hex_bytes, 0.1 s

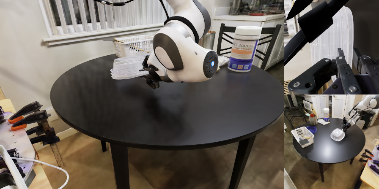R -5 252 674, -50 35 79, 18 94 -29, 20. Camera 311, -2 47 88, 100 4 0

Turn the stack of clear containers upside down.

7FA8028008037F980FFF0
